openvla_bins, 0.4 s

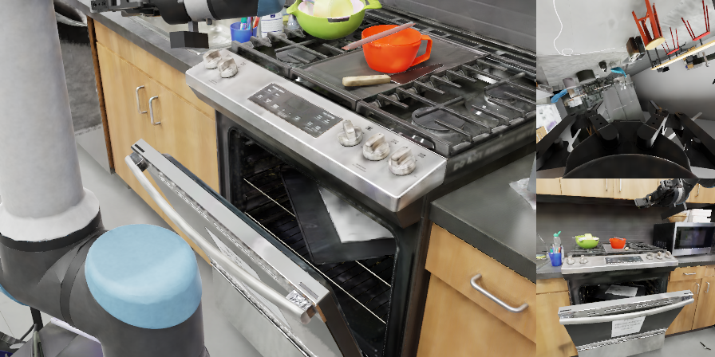R -266 -287 1037, -94 1 33, -32 17 -93, 85. Camera 649, 0 -85 -52

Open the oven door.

112 103 184 56 129 217 255
